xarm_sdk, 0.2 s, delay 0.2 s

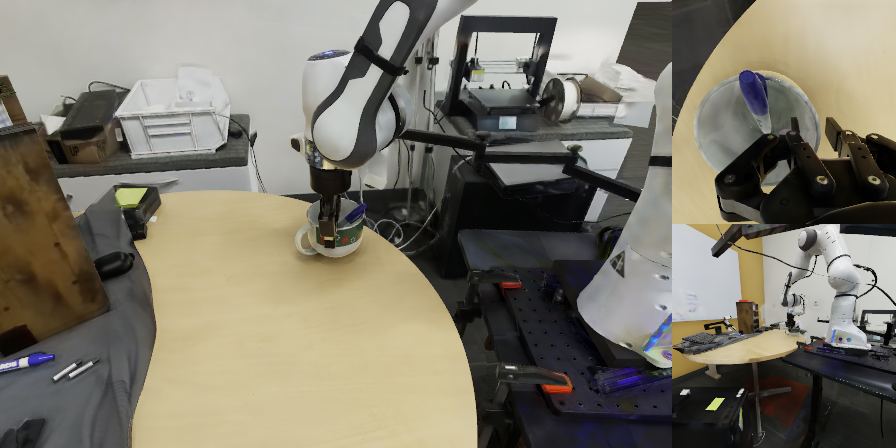R 474 -199 67, 0 1 -100, 11 99 1, 35. Camera 452 472 568, 2 -82 -57, -100 -2 0
arm.set_servo_cartesian([474.3, -199.1, 66.9, 179.7, -0.2, 173.8])
arm.set_gripper_position(343)

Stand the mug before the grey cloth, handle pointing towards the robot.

arm.set_servo_cartesian([473.3, -198.2, 68.8, 179.6, -0.2, 173.8])
arm.set_gripper_position(0)
